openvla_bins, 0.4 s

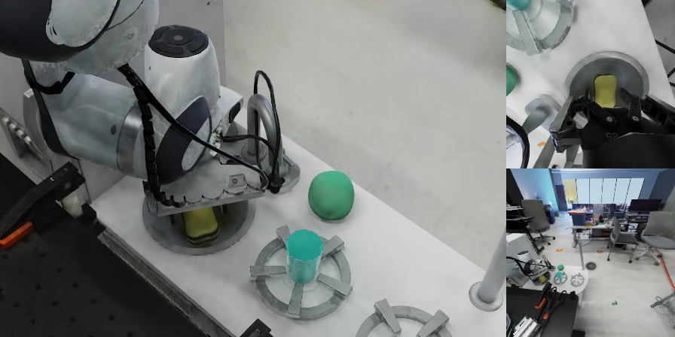R -81 66 1096, 0 61 79, -97 19 -15, 72. Camera 885, 0 -62 -79

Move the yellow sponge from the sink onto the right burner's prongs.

128 128 128 128 128 128 209
